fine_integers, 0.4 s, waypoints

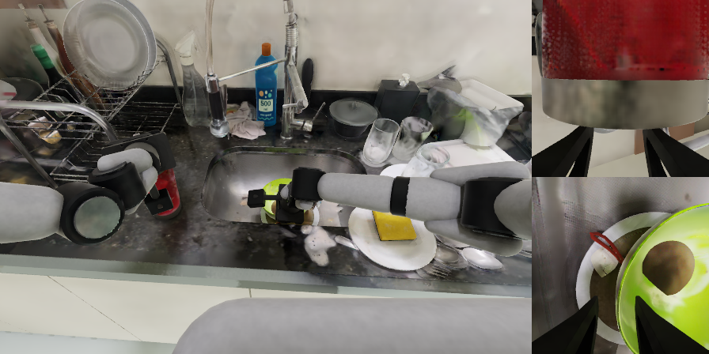R 492 14 -79, 22 14 -97, 98 -6 21, 30. L 466 311 199, 84 41 -37, -44 90 0, 39. Base. Camera 62 60 529, 69 1 -72, 0 -100 -1
49235,1374,-7888,22165,21178,3936,2959,46583,31063,19874,-4408,19080,2982,3933,0,0,0

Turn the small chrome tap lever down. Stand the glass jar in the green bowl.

49296,158,-867,22139,21045,4210,3028,44217,27791,23619,-3524,19264,2493,3362,2,0,14
